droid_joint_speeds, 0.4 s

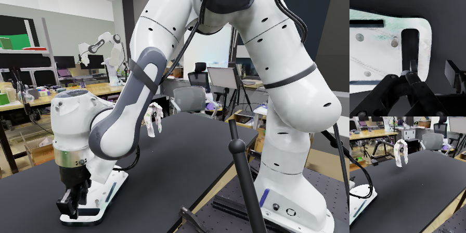R joints 28 31 22 -121 -25 156 22, 374 477 66, 9 10 -99, -73 69 1, 41. Camera -94 534 485, 68 -65 -33, -69 -72 0

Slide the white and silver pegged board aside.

[0.11, 0.20, -0.13, 0.09, -0.10, 0.12, 0.07, 0.51]
